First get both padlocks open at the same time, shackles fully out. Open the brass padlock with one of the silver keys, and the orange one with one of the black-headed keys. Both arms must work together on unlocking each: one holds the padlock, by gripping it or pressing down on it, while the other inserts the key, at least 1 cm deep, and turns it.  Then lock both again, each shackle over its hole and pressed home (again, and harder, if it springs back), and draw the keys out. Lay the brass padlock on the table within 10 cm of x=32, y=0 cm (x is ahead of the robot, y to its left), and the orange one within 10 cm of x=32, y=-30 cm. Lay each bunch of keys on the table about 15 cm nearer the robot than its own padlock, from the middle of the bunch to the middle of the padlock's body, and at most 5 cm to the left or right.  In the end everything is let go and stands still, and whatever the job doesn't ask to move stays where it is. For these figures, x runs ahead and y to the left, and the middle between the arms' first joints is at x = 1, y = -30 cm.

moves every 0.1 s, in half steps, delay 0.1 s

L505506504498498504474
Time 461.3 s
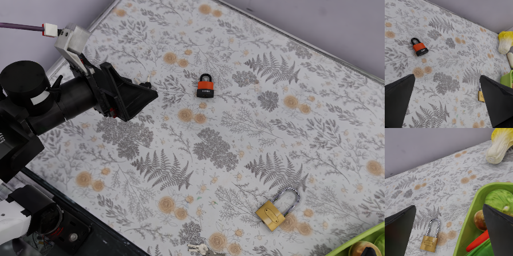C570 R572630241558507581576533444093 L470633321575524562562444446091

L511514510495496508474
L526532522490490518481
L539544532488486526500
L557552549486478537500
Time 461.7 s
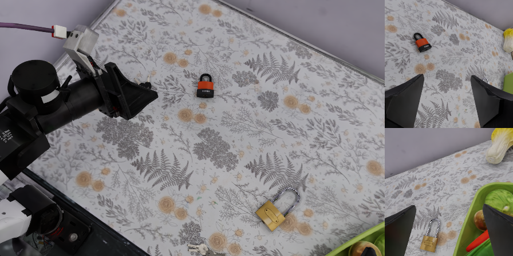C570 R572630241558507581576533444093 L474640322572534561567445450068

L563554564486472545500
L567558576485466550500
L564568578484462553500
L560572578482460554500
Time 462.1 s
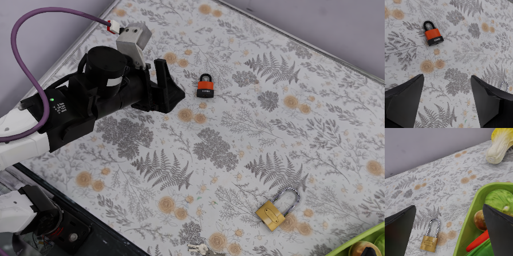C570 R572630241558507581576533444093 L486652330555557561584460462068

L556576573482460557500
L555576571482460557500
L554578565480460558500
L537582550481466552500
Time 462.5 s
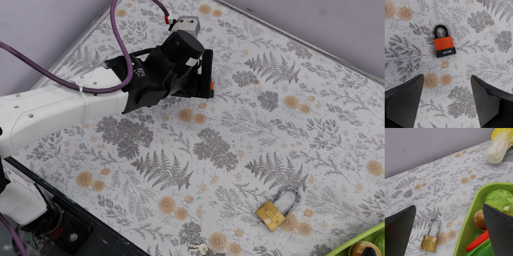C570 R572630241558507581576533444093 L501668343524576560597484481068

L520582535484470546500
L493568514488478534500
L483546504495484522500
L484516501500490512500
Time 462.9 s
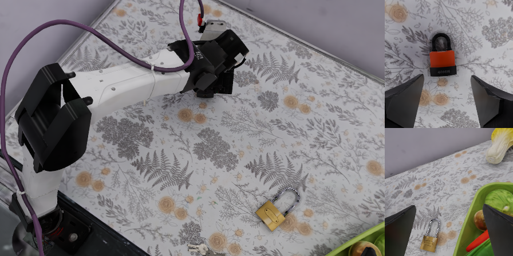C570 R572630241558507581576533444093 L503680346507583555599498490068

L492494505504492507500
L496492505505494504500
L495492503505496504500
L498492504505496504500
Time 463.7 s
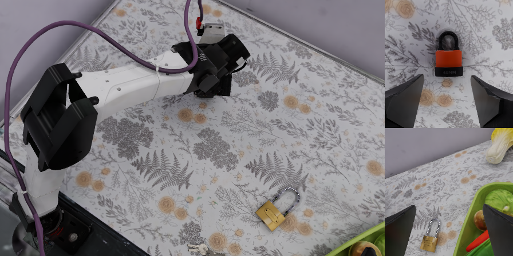C570 R572630241558507581576533444093 L502679346503582557600501493068

hold
hold
hold
hold
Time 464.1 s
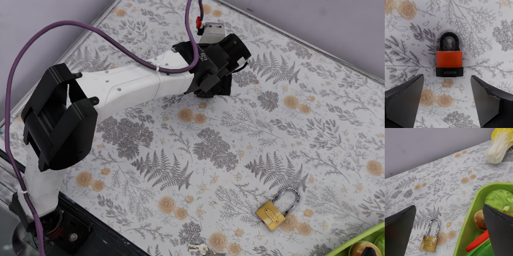C570 R572630241557508582576533444093 L502680346502582557600502493068

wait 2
R495502510494496499500 L504516502
R489506519492492498500 L506530501
R475514547478480495500 L506548501501500497500
R463512569469470492500 L508558502
R452508595459458488500 L504558500
R444500612454450484500 L504554500
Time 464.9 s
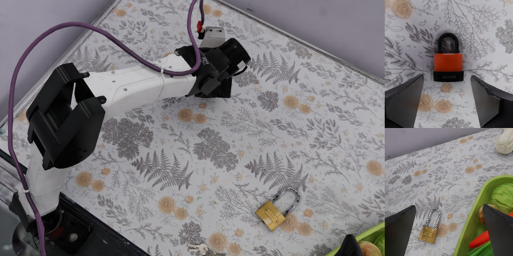C570 R567637250546523586582524449093 L502685347502582557600502493068

R438500618453446482500 L503538498
R435504620450442482500 L503522498
R438506606454446484500 L503514498
R444500595460448485500 L501512497
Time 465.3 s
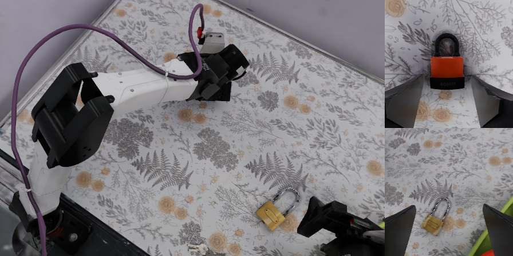C570 R558642270524547585595508469093 L503688347503582557600501494068

R457496566471460488500 L500514496
R469496544477470491500 L497514495
R480490517488482493500 L497512495499500498460
R488482508497488495500 L500506496499500498460
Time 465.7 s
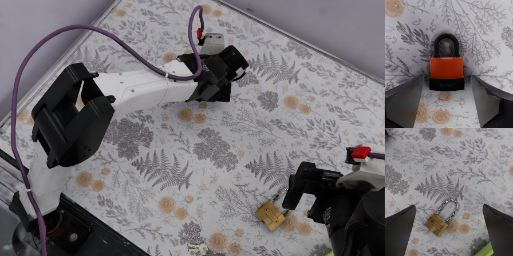C570 R553645279512559580599501485093 L503690347504582558600500494053

R495478503501494497500 L498502497497500499460
R498476504502496496500 L495502496498500501460
R498474504 L497502495498500501460
R497472507505496497500 L495502496498500501460
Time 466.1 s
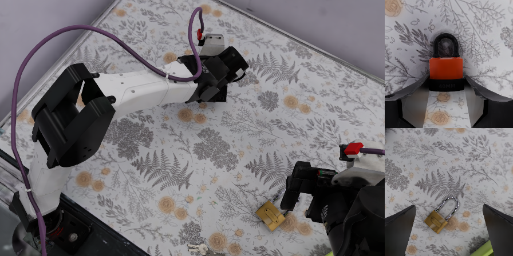C570 R552646279511560579599500486093 L503690347504582558600500494048

R497474507506498498500 L495502496
R499482506 L496502498
R498492501 L496488498
R499496498 L498474497
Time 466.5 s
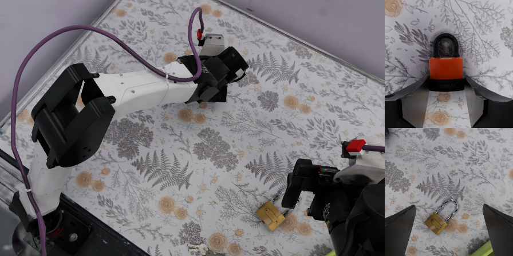C570 R552643280511558581599500487093 L503690347504581558600500494048

L500442488
L503410479
L515398443
L538386414501500494490
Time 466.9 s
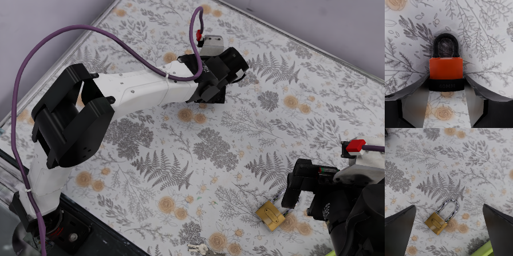C570 R552643280511558581599500487093 L501689343499584554600505494048

L556402398507498488490
L557420397510496486490
L541448438513492487490
L521468477512490490490
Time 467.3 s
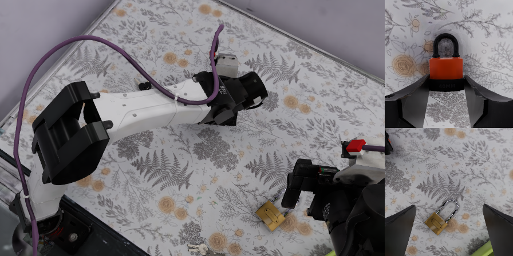C570 R552642280511558581599500487093 L510684324502585552599504490048

L505468508513490491490
L497464525513490494490
L504458528513492491490
L507454529513494491490
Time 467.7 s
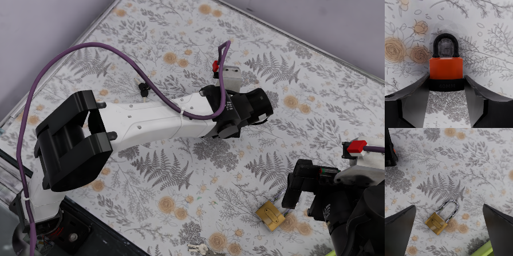C570 R552642280511557581599500487093 L509686321501586552600504492048

L507454529513494491490
L507454529513494491490
L507456526512496492490
L510458522511496491490
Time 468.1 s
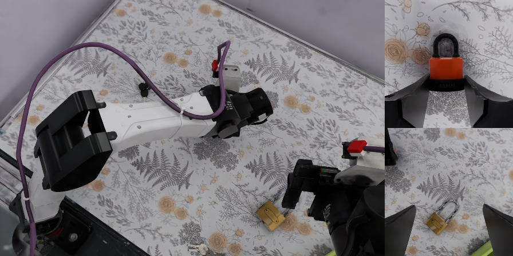C570 R552642280511557581599500487093 L509685323500584554600504493048

L512462516509498492490
L513472509505500492490
L509488504
L504502500
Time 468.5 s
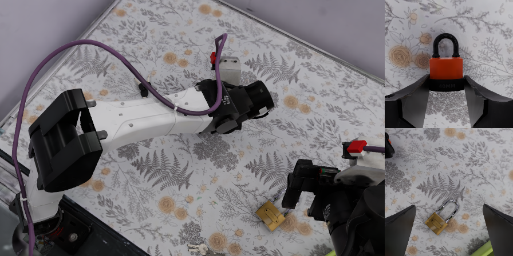C570 R552642280511557581599500487093 L510680325503582557600500495048

L501508497
L501508497
L501508497
L502508499
L501508497
L501508497
L502508496
L501508497
L500508496
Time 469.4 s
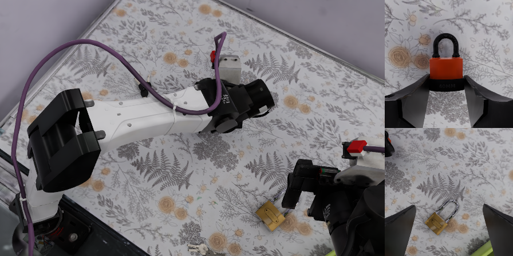C570 R552642280511557581599500487093 L510679325503582557600500495048

L500524496
L500538496
L498552497
L492568495497500507490
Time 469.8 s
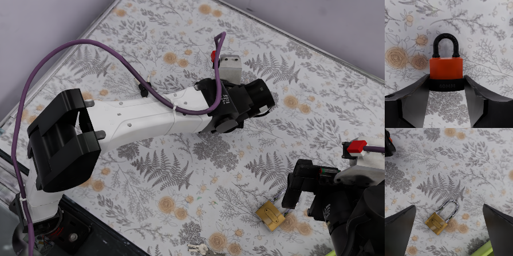C570 R552642280511557581599500487093 L511680325505581558600497495048

L491570494498500508490
L491570494498500508490
L488558493498500508490
L488546493497500507490
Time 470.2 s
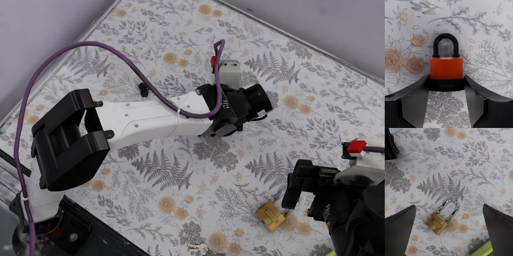C570 R552642279511558581599500487093 L511686325505582558600498495048

L491534494497500507490
L488532493497500507490
L487532491498500508524
L487534491496500509524
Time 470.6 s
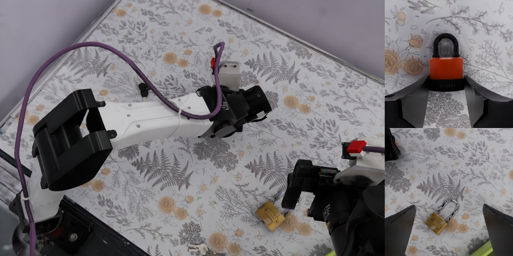C570 R552642279511558581599500487093 L512686326506581558600497495058

L487532491496500509523
L486528493496500509500
L488520493497500507500
L491510494
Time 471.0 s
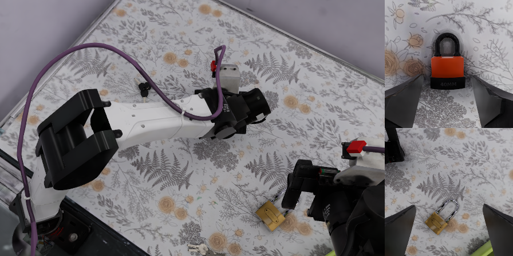C570 R552642279511558581599500487093 L511690325503582557600500495070

L495502496
L496502498
L496502498
L496488498
L496474498
R490506511497500499474 L496440498
R482512521496498500474 L496406498
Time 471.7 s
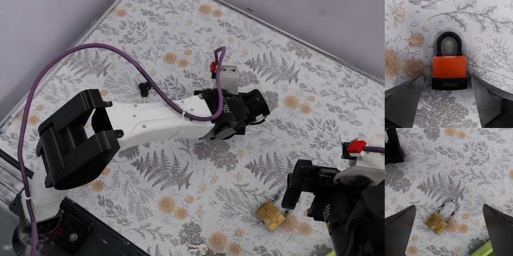C570 R552642279511558581599500487087 L510690325503582557600500495070

R459532548488498500481 L483378506500494500500
R442546573484498501500 L476358518501486494500
R428548596484500501500 L436382537500470493500
R425542605487502501500 L401414556500454493500
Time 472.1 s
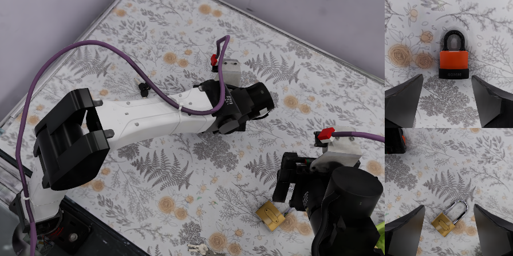C570 R542652287505566575600499494068 L508679325499583555600503498070

R429538607487506501500 L372446570498442494500
R430540609487508501500 L358472572497436495500
R428546606484508501500 L358482565497436495500
R425554598478506500500 L365480563498436494500
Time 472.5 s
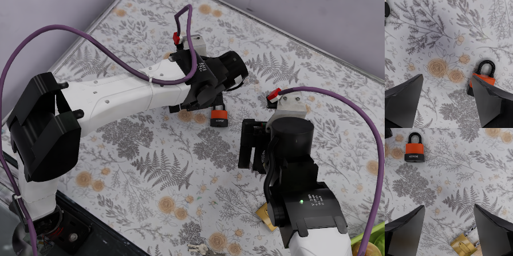C570 R528660304502571570600500497068 L488678337483585550596503527070

R425560591476506499500 L369476562500438493463
R426562588474506500500 L372472563502438492463
R436570574474506500500 L383486554502444492473
R444580562475506497500 L398500544501450494500
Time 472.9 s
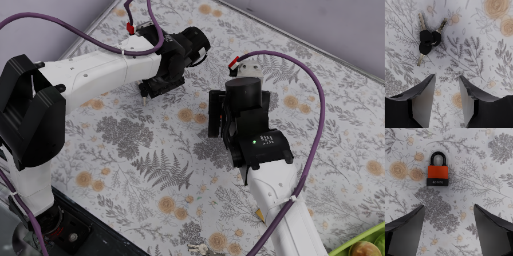C570 R514670322499577564600501500068 L468679347469586541583503555034

R469576529479508497500 L435508525501466494500
R487566506483508496500 L468512513503480493500
R502538489488508496500 L492506505504490495500
R508510495495508496500 L502498506504496495500
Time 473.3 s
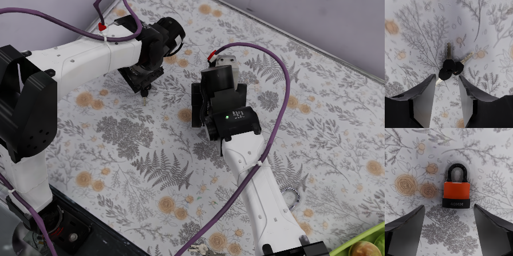C570 R508680326499582558600501501068 L459683349464586536575504566034

R509504496496508498500 L505488511506496494500
R509504496495508496500 L504488509504498495500
R509504496495508496500 L503486508504498495500
R509504496495506496500 L502488506504498495500
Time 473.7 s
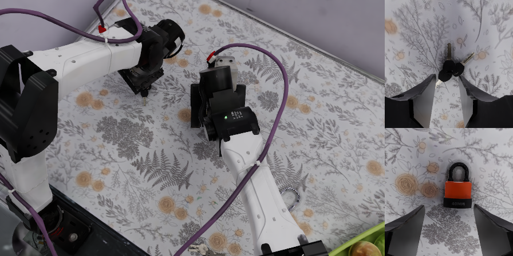C570 R508681325500582557600501500068 L459683349464586536575503566034

R509504499498506497500 L502488506
R506504498 L502488506
L500488504
L499488503
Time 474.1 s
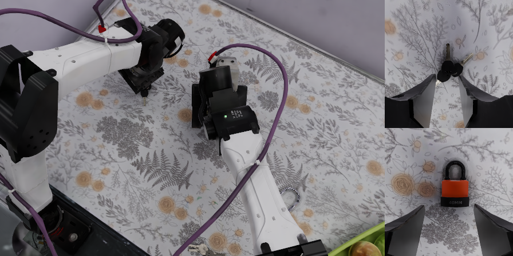C570 R509681325502582557600499497068 L459683350465586537574502567034

L501488502
L504490502
L503492501
L503496501
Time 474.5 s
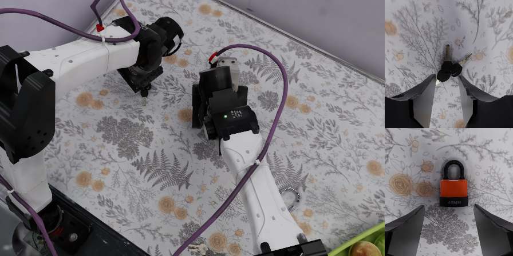C570 R510681325503583556600499497068 L459682350466586537574501567034

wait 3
R502510503 L500512500
R508524505503500501500 L499522503
R509538506 L497534502499502498500
R512552507 L496544500
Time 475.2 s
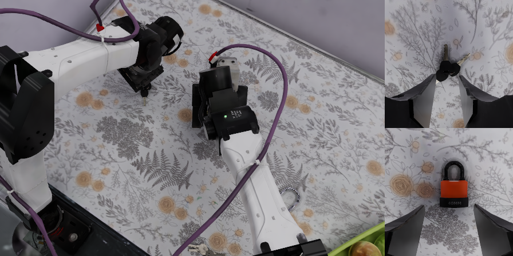C570 R509682325502582557600499497068 L460683351467586538574499567034

R512552504 L494546499
R512548504501502502500 L497544499
R513536501 L497536499
R513524501 L496532498495504503500
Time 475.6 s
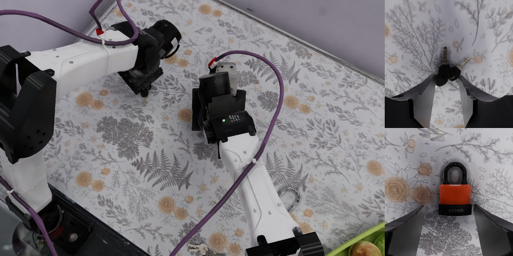C570 R510688326502582557600499497068 L460686351468586539574497568034

R511516502 L495528496494502506500
R513514501 L494528494494502506500
R513514499 L493528493494504506500
R512516497 L493528493494504506500
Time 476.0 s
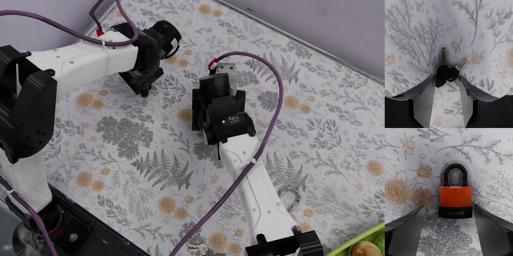C570 R510688326502581558600500497068 L460686351469586539574496568034

R511514495498500501460 L493526493494504506466
R507510496498500501460 L494522494494502506466
R499504498500498500460 L496514498496502505477
R496500498500498500460 L494514490493502504500
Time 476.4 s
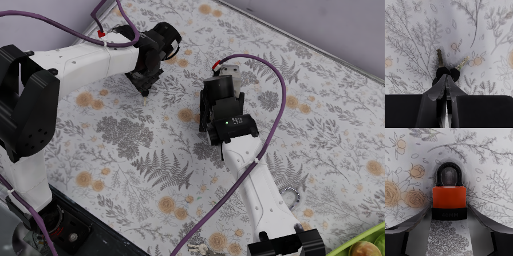C570 R511690326503582558600500495048 L460688352469586540574496567000

R496500498500498500460 L494514490493502504500
R496500498500498500460 L495514492493500504500
R497502495 L494514490493500504500
R497502495 L495512492495500503500
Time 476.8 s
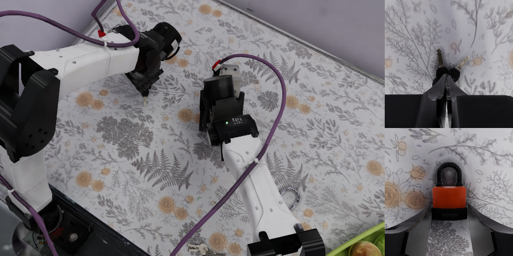C570 R511690327503581559600500495048 L460688352468586540575497566000

R498486494 L495496492495500503500
R499472491 L495480492495500503500
R502436489498500504490 L500444486496502498500
R504400488499502510490 L509408480497506492500
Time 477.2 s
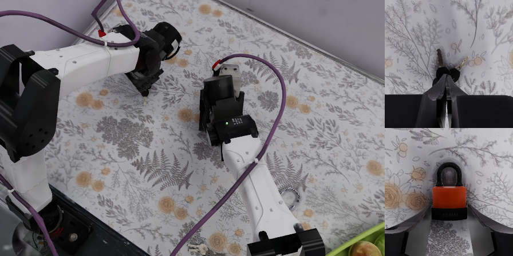C570 R511690327503581559600500496048 L459687351468586539575498566000

R516380480508508531490 L536392456502518470500
R527362483520516549490 L565378442512528448500
R536350486533524567490 L588376422519538429500
R535340503546528575490 L606388413521544418500
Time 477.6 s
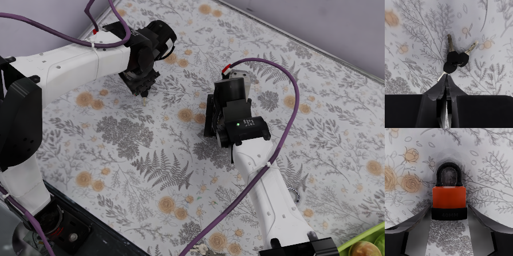C570 R516686318494585553598514489048 L460679341480591537579493561000

R524342518553528580490 L621404415520548413500
R512348523557526582490 L626412419518550410500
R506352525557524582490 L629408420520550409500
R508350523558524584490 L634400419522550405500
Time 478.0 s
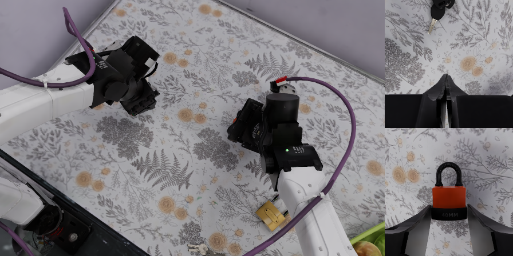C570 R524678313479573565585547475048 L471673326519590539582464544000

R512342523560524583490 L634390416523550402500
R517334523562524582490 L634384416525550401500
R519326519563524581490 L631378416523550399500
R521322518565522579490 L631372411522548398500
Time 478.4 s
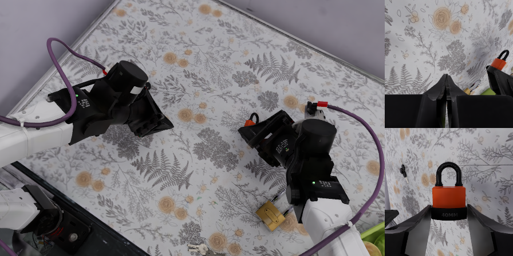C570 R529672311469554578557576469048 L484669312556576534572436525000

R523320514565522579490 L629364408520550394500
R527320509565522579490 L625356406519550393500
R510318505562520572490 L619346405521550392500
R496316500561520565490 L616344402521548392500
